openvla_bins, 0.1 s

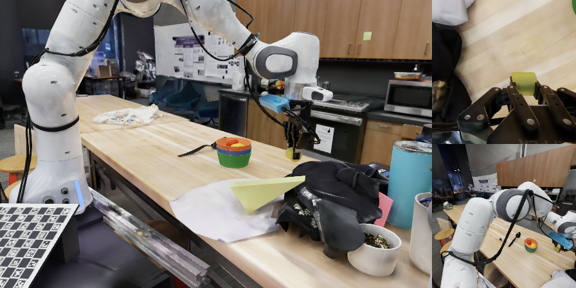R 235 29 915, -2 96 29, -20 -29 94, 30. Camera 344, 1 -96 -27

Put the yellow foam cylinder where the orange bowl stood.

128 128 128 128 128 128 0
